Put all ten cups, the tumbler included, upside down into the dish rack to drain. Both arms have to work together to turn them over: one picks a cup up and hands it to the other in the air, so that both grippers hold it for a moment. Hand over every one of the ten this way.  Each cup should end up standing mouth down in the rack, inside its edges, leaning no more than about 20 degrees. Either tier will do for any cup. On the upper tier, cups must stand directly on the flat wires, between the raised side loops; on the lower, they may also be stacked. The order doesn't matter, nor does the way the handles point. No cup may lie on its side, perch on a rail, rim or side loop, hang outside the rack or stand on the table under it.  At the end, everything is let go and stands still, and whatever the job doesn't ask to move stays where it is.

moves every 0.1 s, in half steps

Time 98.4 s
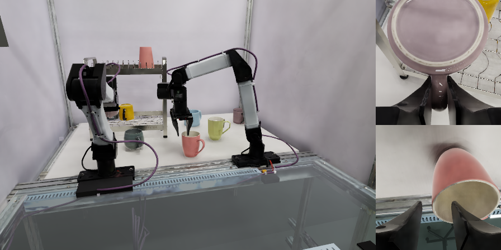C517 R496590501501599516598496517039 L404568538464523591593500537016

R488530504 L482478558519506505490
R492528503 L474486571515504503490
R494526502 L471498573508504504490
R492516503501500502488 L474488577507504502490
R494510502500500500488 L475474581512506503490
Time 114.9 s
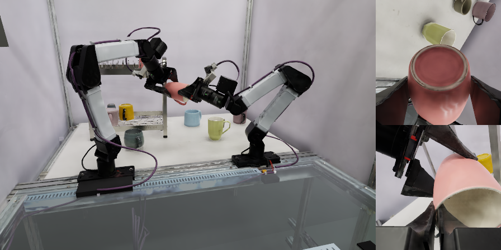C517 R493540510420469552542534584004 L484544523528571564539430560071

R495564527496514475524 L513470495508508491490
R494584535494518467524 L520460490509510488490
R511584527494518467521 L518458491510512487490
R532580528492524471500 L514452492509512485490
R557580527488526469500 L501448494509514485490
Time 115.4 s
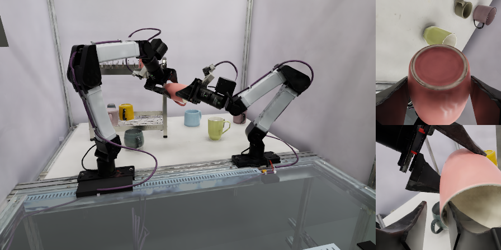C517 R493542508418470548539532586027 L483545525526571565540431560071

R571590528484526464500 L490448497510514487490
R559606553476530447500 L479438496513516490490
R541624575470534432500 L474428490516518495490
R522628574473532433500 L489428483515520493490
R515632577470530429500 L480410475521520501490
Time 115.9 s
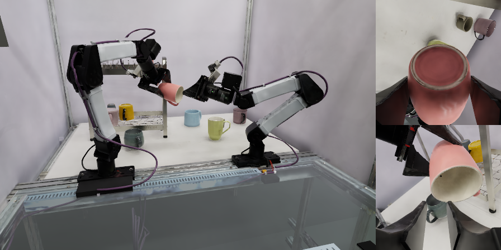C517 R499543511417482553545534583027 L475545529520572566542432561071

R518628572468526431500 L468390469527520509490
R520612568470526439500 L473388468526518507490
R526606569470528439500 L457380468531514514490
R531608565470526439500 L447382465532514518490
R534598562473526443500 L452394464529514518490
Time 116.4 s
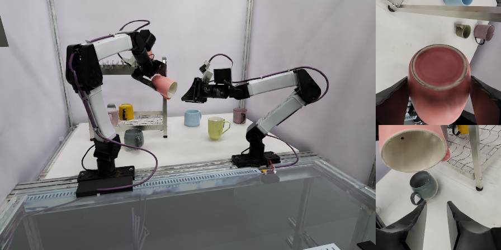C517 R498551519417508555554533577027 L467536529514568572552433553071

R540594568471528444500 L442390464530512522490
R545592561470526442500 L440388463533512525490
R547584557474526447500 L449394464530514522490
R553582555474526447500 L442390464533512525490
R558582551472524445500 L438390463532512528490
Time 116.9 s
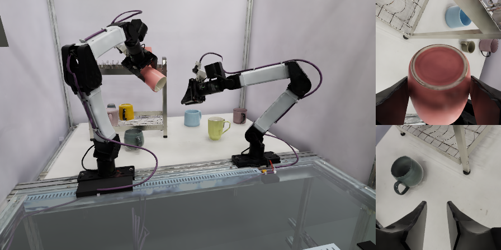C517 R497557526421531553561532572027 L455526529502561579565439546071

R560574547475524449500 L447396465531512524490
R562568550476524447507 L444392465533512525490
R566572545474524444507 L440392463532512528490
R569572543478524446505 L450396465530514525490
R575572540477522444506 L444392465532512528490
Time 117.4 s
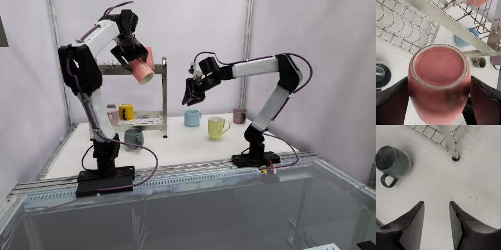C517 R499560532428549549568532567034 L442516529490553584575448541071

R581572538476520440505 L443390463535514531490
R580566537480520445500 L454398465531514527490
R584566536479518440500 L453388466535514528490
R592570530477516439500 L454376470539516530490
R589564526482516441500 L463384473538518526490
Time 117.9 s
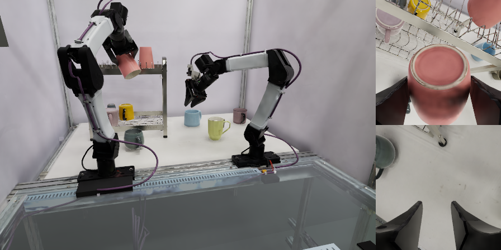C517 R502563537438566543573528562038 L429509528479545587584463540071

R594564526480516439500 L461376472541518529490
R602564519478514436500 L466370473543522532490
R596558519480514442500 L477374474542524528490
R604558520479514438500 L475368474545524531490
R610558513477512434500 L475362474546526535490
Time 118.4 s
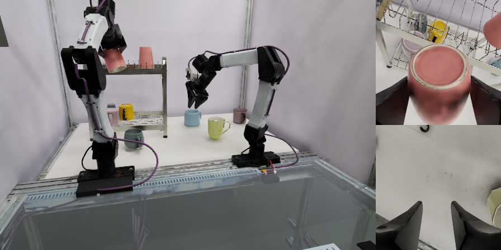C517 R507567542450579535578523559038 L415502528471536589589475539071

R604552510480512439500 L487368477545526531490
R609550509479510438500 L484362477547526537490
R614550502476510437500 L493362478547528537490
R611544502477508439500 L497364477546528535490
R610542500479508440500 L501366476546526535490
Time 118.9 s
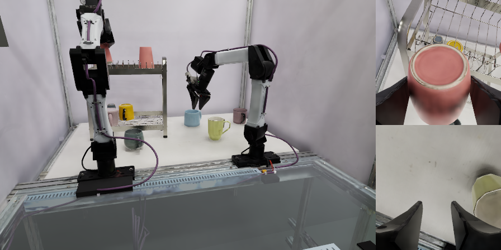C517 R513571545463589527581517556038 L402494528466525591592486538071

R608540494480506442500 L516370478542528534490
R603534493482506445500 L522374480540530532490
R599532493485506446500 L527380479539528530490
R597530490488508449500 L531386481537528527490
R594528490489508450500 L536394484535526526490
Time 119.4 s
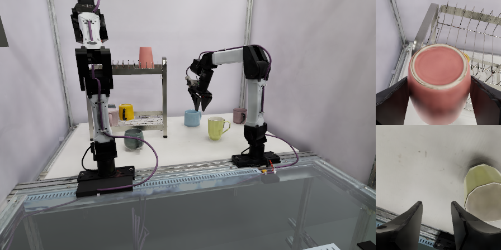C517 R516573546471594520582514556038 L397489527467516593593492535071

R593524493490508452500 L536398484534526524490
R593522496490506452500 L536400484531524524490
R594522497490506452500 L533402484531524524490
R593524496490506452500 L536406484529522523490
R591522492491506453500 L540408484529522521490
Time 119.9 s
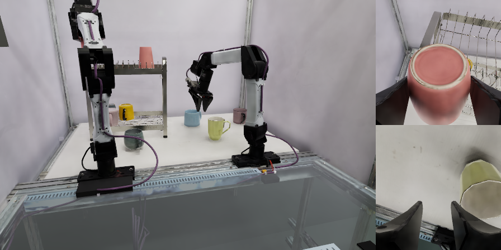C517 R518574546475595517582512556038 L394486528467513594594494534071

R587520491494506457500 L546408481529522521490
R585516492495506458500 L550408479528522519490
R583516493495508458500 L548410477528522519490
R583516493495508458500 L548410477529522518490
R578514492496508460500 L545418480526520517490
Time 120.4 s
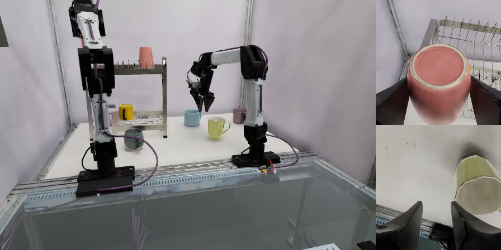C517 R521575547480597515583509555038 L396482528470507595595496530071

R565512489497506464500 L538436480520516512490
R553506489498504471500 L529458485513512507490
R541504491500502477500 L518484494505508503490
R529502495500502484500 L505508503
R519502498501502492500 L496522511492502496490
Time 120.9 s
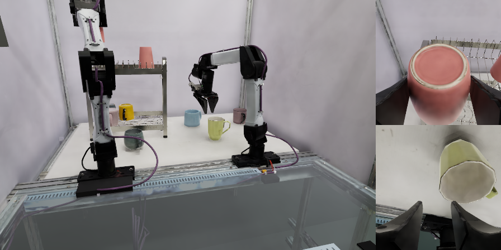C517 R528576545492599514584499553038 L401471524477494597597500523071

R507500499 L491526515491500495490
L490526513491498495490
L490524510493496495490
L492520503495496497490
L494516499495496497490
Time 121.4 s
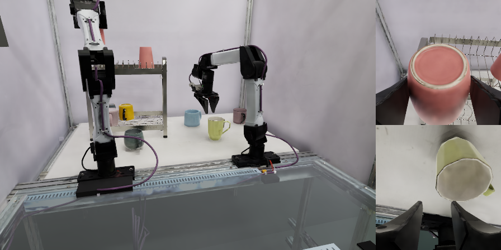C517 R529576545494599515585497553038 L400474526478497597598499522071

L496510498
L498504497
hold
hold
L502496499
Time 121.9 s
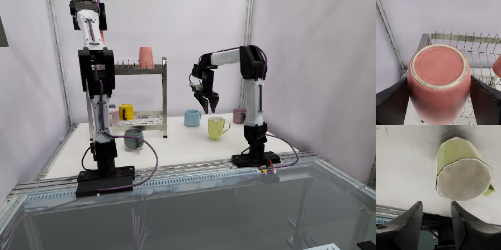C517 R529576545494599515585497553038 L400475526476499597597499524071

L503496498
L502496499
L502496499
L500496497
L503496498
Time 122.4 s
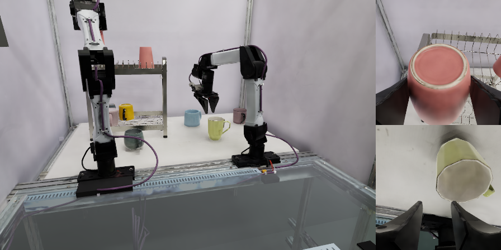C517 R529576546494599515585497553038 L400475526476499597597499524071

L502496499
R502510499 L497486510508500504490
R500518500 L492476522515498506490
R498536501 L487476548518498506490
R497544505 L484482574521496507490
R495552507 L483494595519498505490
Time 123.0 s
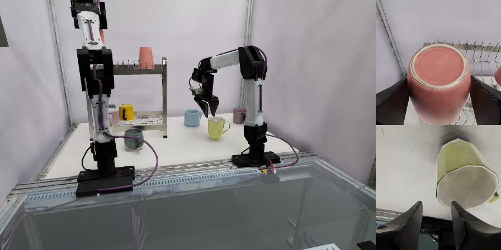C517 R529582545495599514585497553038 L399473531476492597597500524071

R493554508 L480504607517498505490
R492548509 L478508608515498503490
R493542511 L479502603518498504490
R493530511 L484496599519500505490
R492524509 L486492595521500504490
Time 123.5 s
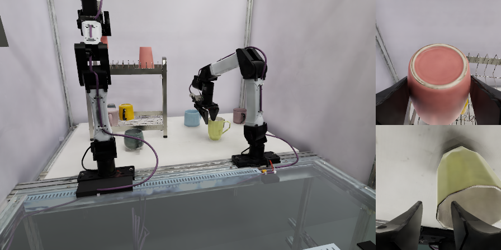C517 R529590545494599514585497553038 L396478550476489596597500524071

R493514508503498500489 L487488594522500506490
R495508507502498499489 L489490593521500504490
R497506502500500500492 L491498589518500504490
R498506501 L491506586515500503490
R498506501 L494496561512500503490
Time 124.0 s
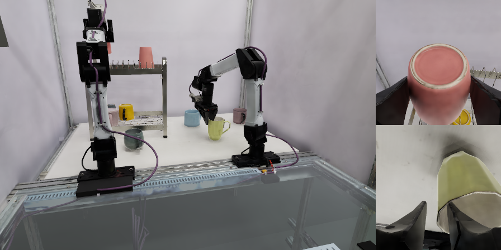C517 R529591546493599516585498553027 L393485569476486596597500524071

R500506500 L498506542507500502490
R500506500 L501516530500500500490
R500506500499500498472 L504524518497500500490
R500506500499500498472 L504542515493502498490
R500504500499500498482 L501560514488502497490
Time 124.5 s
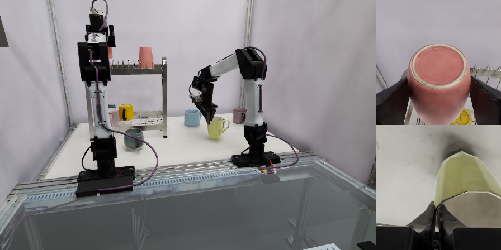C517 R528591546493599515585498553004 L392491574476490597597499524071

L501572514483502495490
L501564512485500497490
L501544507489500499490
L502542506489500499490
L505542506488500497490
